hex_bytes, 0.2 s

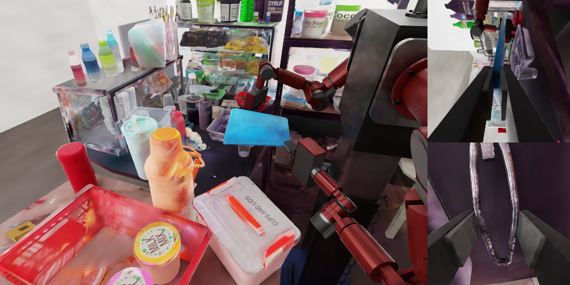R 201 647 1211, -14 99 7, 62 3 79, 43. L 264 522 732, -35 -4 93, 1 100 5, 7. Camera 675, -1 57 82, 100 1 0

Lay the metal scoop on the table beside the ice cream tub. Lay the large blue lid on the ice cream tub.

7F580383A8008008002DC81182E8D57E2820800FFF
